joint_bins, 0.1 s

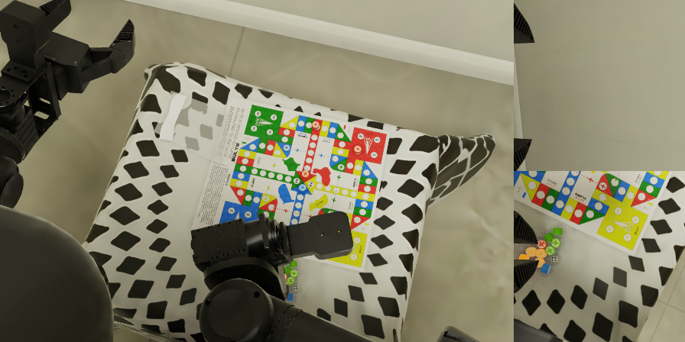R joints -28 -26 84 -100 -114 -54 -83, 286 -112 44, 9 -20 -98, -91 -42 0, 17. L joints -1 10 -5 -89 8 10 -3, 578 218 184, 95 -14 -27, -15 -99 0, 94. Camera 95 -131 967, 35 9 -93, 25 -97 0

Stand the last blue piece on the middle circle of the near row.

129 126 125 125 119 121 134 47 128 128 128 128 128 128 128 255
